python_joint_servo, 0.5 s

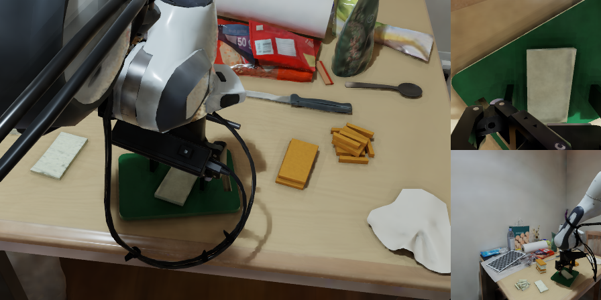R joints -9 35 -4 -114 6 149 1, 589 -137 19, 0 1 -100, 30 95 1, 82. Camera 22 -199 743, 66 -1 -75, 7 -99 8
arm.servo_j([-0.150, 0.619, -0.074, -1.989, 0.104, 2.599, 0.011])
arm.gripper.move(0.082)

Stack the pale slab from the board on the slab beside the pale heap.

arm.servo_j([-0.147, 0.581, -0.078, -1.999, 0.099, 2.569, 0.014])
